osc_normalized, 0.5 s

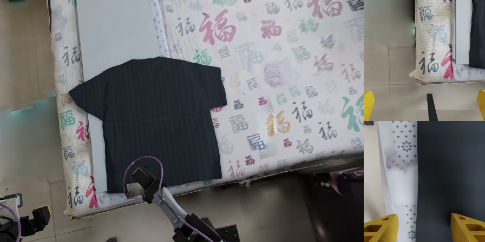R 271 -27 29, 2 33 -94, 100 -3 1, 45. L 276 322 326, 45 -1 -89, 0 -100 1, 93. Camera 285 -187 1200, 21 -5 -98, -20 -98 1

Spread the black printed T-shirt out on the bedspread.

[-0.002, 0.004, 0.005, 0.004, -0.015, -0.009, 0.99, 0.000, 0.000, 0.000, 0.000, 0.000, 0.000, -1.00]
